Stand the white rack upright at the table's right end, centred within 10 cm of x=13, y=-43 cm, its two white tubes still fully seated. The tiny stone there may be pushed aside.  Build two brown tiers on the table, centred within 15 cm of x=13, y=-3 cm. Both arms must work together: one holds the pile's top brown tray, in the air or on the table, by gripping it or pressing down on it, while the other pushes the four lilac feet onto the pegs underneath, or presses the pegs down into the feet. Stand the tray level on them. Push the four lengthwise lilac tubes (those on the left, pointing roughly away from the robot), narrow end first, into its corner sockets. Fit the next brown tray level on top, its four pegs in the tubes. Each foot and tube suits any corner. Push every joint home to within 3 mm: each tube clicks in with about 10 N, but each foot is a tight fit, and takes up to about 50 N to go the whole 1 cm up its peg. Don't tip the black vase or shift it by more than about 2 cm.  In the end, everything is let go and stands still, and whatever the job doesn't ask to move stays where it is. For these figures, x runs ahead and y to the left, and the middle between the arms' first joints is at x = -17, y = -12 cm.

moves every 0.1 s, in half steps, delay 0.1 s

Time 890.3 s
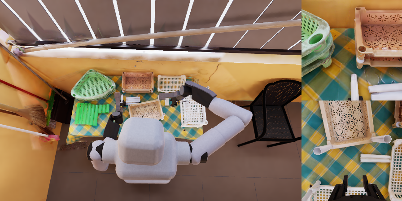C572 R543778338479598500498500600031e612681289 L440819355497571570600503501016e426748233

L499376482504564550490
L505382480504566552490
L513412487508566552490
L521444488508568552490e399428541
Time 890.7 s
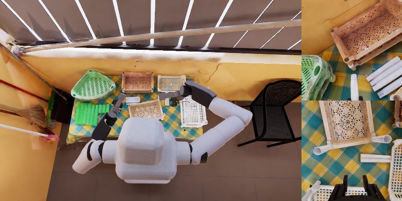C572 R543778338479598500498500600031e612681289 L440796350505569572579541455016e400735233

L525464490508568550490
L526468496510568549490
L528472496510568549490
L528472496510568549490
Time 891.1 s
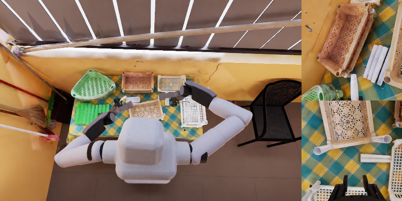C572 R543778338479598500498500600031e612681289 L444791348513569571536563432016e385722242

L526474494511566547490
L524476494513566547490
L520482495517566545490
L518486495519566543490
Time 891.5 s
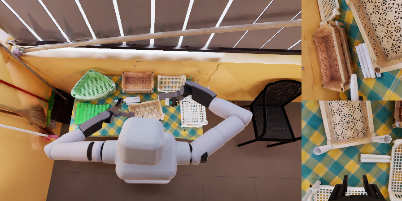C572 R543778338479598500498500600031e612681289 L450787347525569568469572438016e377709252

L514494493519566545490
L512496493521566545490
L510496493521566543490
L510496493519566543490
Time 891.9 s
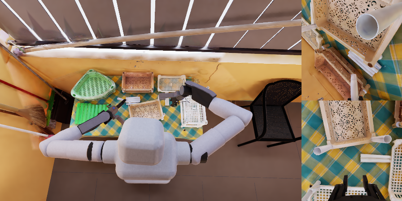C572 R543778338479598500498500600031e612681289 L453786345535569564428563471016e375704255

L512494497523564540490e498496504
L514496497525564538490e500502502
L514502493527564538490
L516502495531566536490
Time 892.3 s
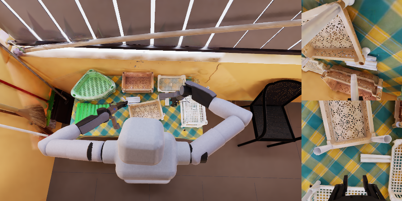C572 R543778338479598500498500600031e612681289 L456786343544570556410533529016e375702256

L516506493529566534490
L514508493529564534490
L510518497520542523490
L506530500511522513490
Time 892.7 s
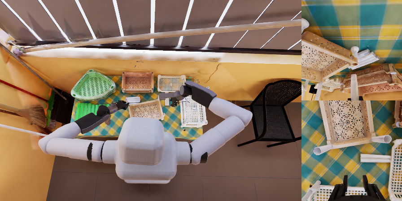C572 R543778338479598500498500600031e612681289 L459788342551571550427504569016e376703258

L504522500504510506490
L504506500
hold
L502496500
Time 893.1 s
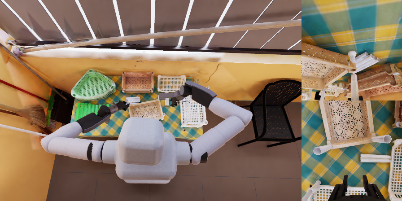C572 R543778338479598500498500600031e612681289 L459791342551571549430500572016e376705260

L502496500
hold
L502508502
L504518504
L502522502
L500516500
L498516498
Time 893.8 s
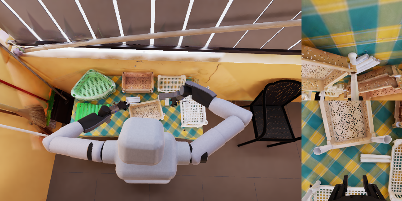C572 R543778338479598500498500600031e612681289 L460794342551571549430500572016e377707260

L500516498
L498518496
L498518496
L496518494
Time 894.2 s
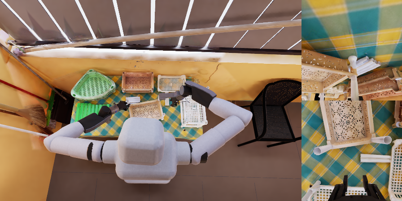C572 R543778338479598500498500600031e612681289 L460796343551570549430500572016e378708260

L493520492
L493518490
L493514490
L495510492
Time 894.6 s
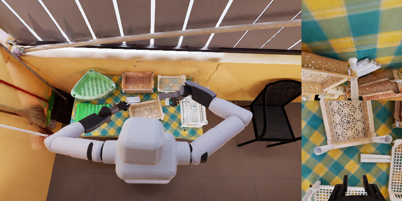C572 R543778338479598500498500600031e612681289 L460798343551570550430500572016e378709260

L495510492
L495510492
L495510492
L495510492
L495510492
R494498527500518504505 L498506496498500502514
R488498553501538508505 L500502500498500502510
R485498575501552510500 L502500500498500500507
R484498583499558512500 L504492506
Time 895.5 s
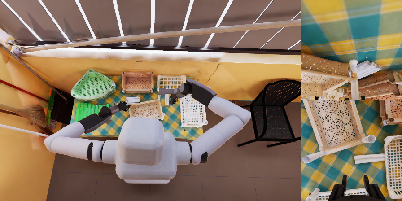C572 R541778348475597506522500597035e611684291 L459798342551571549430500572025e377708260

R484498587499558512500 L487470491
R482498586499560512500 L470448474
R478502584499560512500 L453422459509516491500
R476506580499558512500 L446406452515530481500
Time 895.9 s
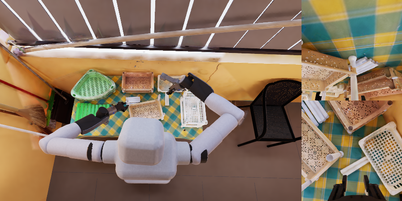C572 R538776364472595517558503581035e607691295 L456791338554569548432502573025e375701257

R457526571499558514500 L435410455517536479500
R440544562499560514500 L439412458518540477500
R423562548497558514500 L444434472515532483500
R415568546497558514500 L455454483511522489500
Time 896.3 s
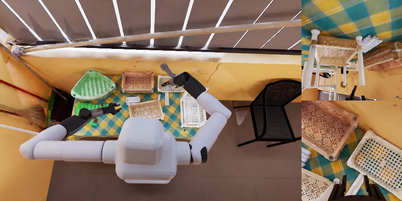C572 R528782382475591532590510543035e595707300 L445770327579550536458502591025e371681252

R417568542497556514500 L477476494506510494500
R421564540497552514500 L490494505
R438550531497540510500 L500496504
R451538522498528506500 L500496504
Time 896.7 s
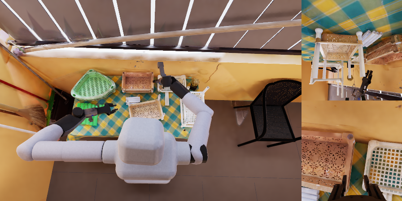C572 R515793390479590539598518510035e581718304 L442768326582547533462501593025e371679252

R477518510500514504500 L500496504
R492508499 L500496504
hold
hold
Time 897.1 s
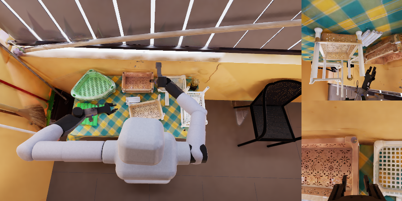C572 R510796392481589541598520501035e573721305 L442767327582547533462501592025e371679252

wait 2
R499526510498502500500
R493552519
R489552519
R489540517
R495518510
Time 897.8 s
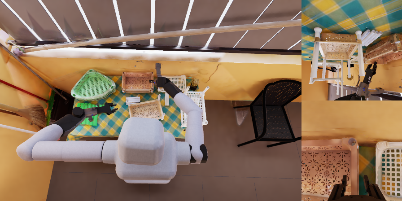C572 R509805396481590540598521500035e568722306 L442767327582547533462500592025e371679252

R498504502
hold
hold
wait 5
R500500500500500498464
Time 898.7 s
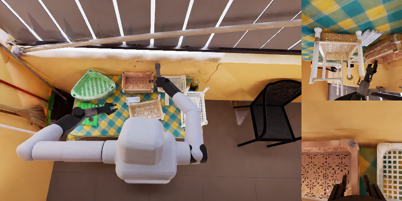C572 R509807396481590540598521500035e565722307 L442767327582547533462500592025e371679252

R500500500500500498464
R498500500500500500478
R502500502500500500487
R502500502500500500487
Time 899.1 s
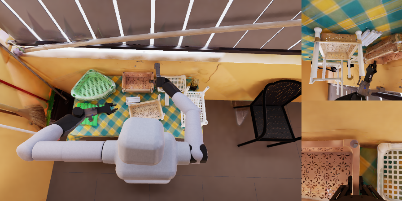C572 R509807396481590540598520500013e565722307 L442767327582547533462500592025e371679252

R502500500500500500487
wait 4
R500470496
R500440494
R499408488500498506490
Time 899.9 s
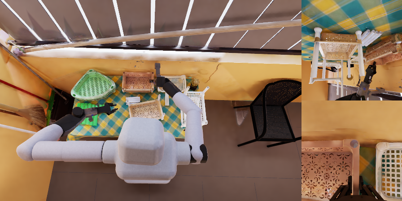C572 R509803395482590540598519500013e568721306 L442767327582547533462500592025e371679252

R503392480501496510490
R508390471503494510490
R509392463503492510490e560500474
R516412441501490512490e565508459
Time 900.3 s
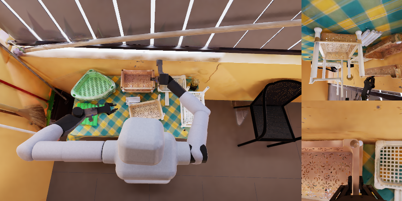C572 R511780389475589539597525504013e581719302 L442767327582547533462500592025e371679252

R520436418499492514490
R531472402499492508490
R533488395501492508490
R534500389499492508490
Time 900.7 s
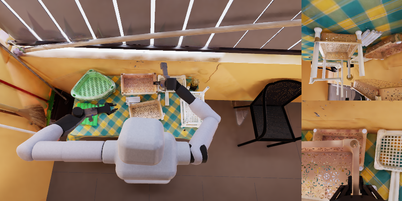C572 R514771373467587537594532509013e594719293 L442767327582547533462500592025e371679252

R534502389498492506490
R534502389498492506490
R534502387497492508490e564478409
R535508399496494506490e556472414
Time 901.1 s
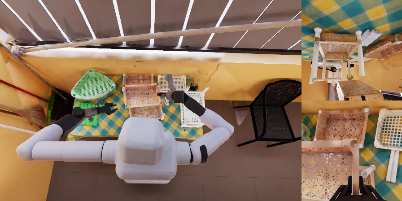C572 R521770348459584534591538516013e610715276 L442767327582547533462500592025e371679252

R531518408496494506490
R524530446496496506490
R519540481496500506490
R510526497
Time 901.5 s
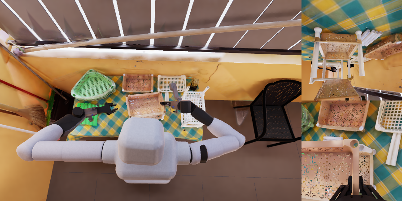C572 R525774337454583532589543518013e617710264 L442767327582547533462500592025e371679252

R506512496
hold
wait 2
R496506500
R494512498500498498490
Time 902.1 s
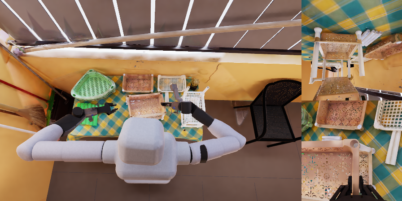C572 R526776337453582532588543517013e617710263 L442767327582547533462500592025e371679252

R494512496
R498510498
R502508500
R502506500
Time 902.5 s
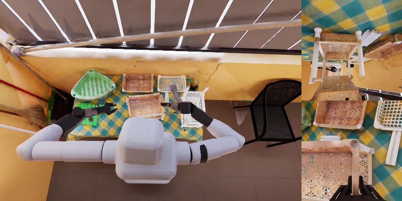C572 R526778337454583532589543518013e617711264 L442767327582547533462500592025e371679252

R504504500
R506504500
R508504501
R510506501
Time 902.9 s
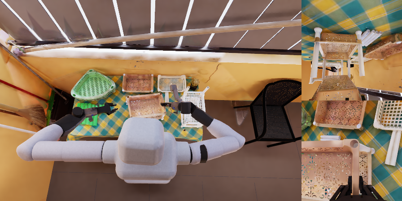C572 R526779337453583531588543518013e617711263 L442767327582547533462500592025e371679252

R508506501
R506506500500500496490
R504504500
hold
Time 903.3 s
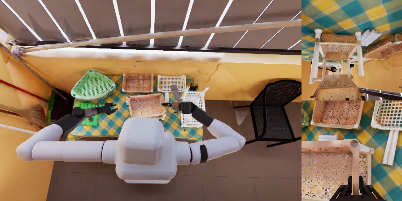C572 R528780337455583531589542518013e617711263 L442767327582547533462500592025e371679252

hold
hold
R498500500501500492490
R498500500505500484490
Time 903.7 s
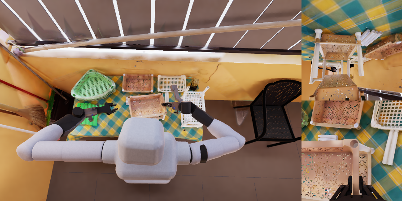C572 R528780337456584532590540518013e617711264 L442767327582547533462500592025e371679252

R492498497505498484490
R492496499503496484490
R492496499503496486490
R490496501503498490490
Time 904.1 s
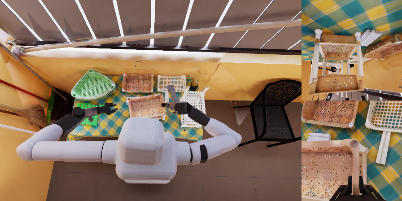C572 R528780337467588533594528519013e614714267 L442767327582547533462500592025e371679252

R494496500503498492490
R496496498502498494490
hold
R500502498500502498490
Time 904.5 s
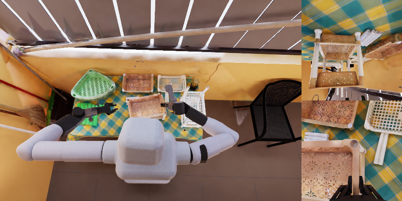C572 R528780337472589535595522521013e613716269 L442767327582547533462500592025e371679252

R502502498
R504502500500502498490
R504502500500504496490
R504502500
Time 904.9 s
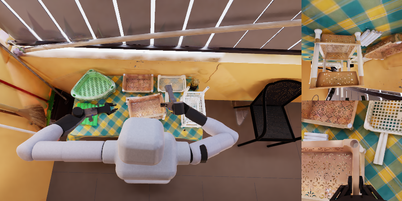C572 R528780337474590535596520519013e612716269 L442767327582547533462500592025e371679252

R500504500
R498508502502502498490
R500508500
R500504498
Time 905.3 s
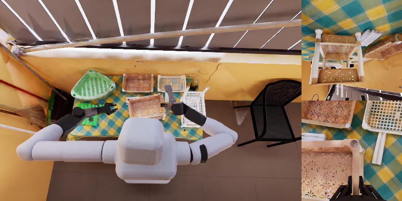C572 R528781337475590536596520519013e612717269 L442767327582547533462500592025e371679252

R504502500
R504502500
hold
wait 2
R502502500500500498520
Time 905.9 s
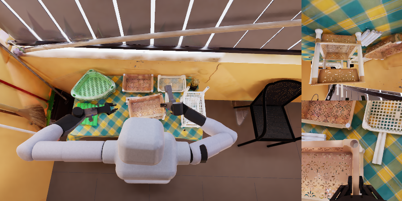C572 R528781337475590536596519519013e612717269 L442767327582547533462500592025e371679252

R502502500500500500520
R500500500500500500515
hold
hold
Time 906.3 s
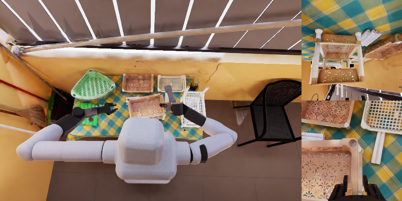C572 R529781337476590536597518518031e612717269 L442767327582547533462500592025e371679252

R496498500
hold
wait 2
R504482496
R507464489
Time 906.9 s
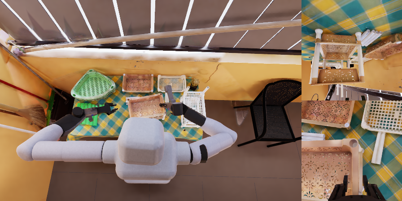C572 R528781337476590536596519518031e612717269 L442767327582547533462500592025e371679252

R513448489
R515442487
R515450491
R514460493
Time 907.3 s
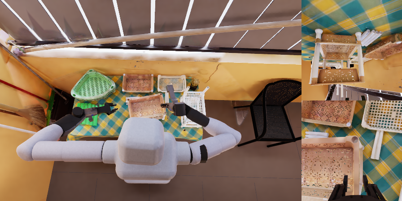C572 R530770333475590536596519518031e615713268 L442767327582547533462500592025e371679252

R508480495
R504492502
hold
hold
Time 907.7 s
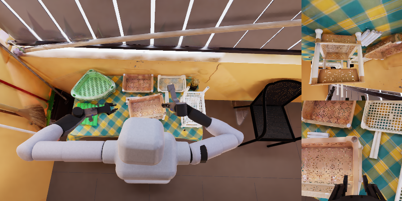C572 R531767333475590536596519518031e616710268 L442767327582547533462500592025e371679252

hold
hold
hold
hold
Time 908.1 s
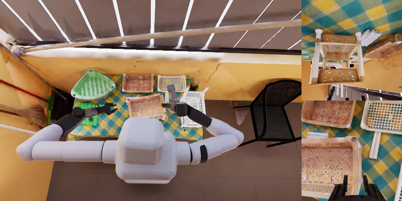C572 R531767333476590536597519518031e616710268 L442767327582547533462500592025e371679252

hold
hold
hold
hold
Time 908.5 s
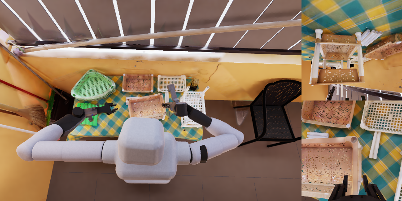C572 R531767333476590536597519518031e616710268 L442767327582547533462500592025e371679252

hold
hold
hold
hold
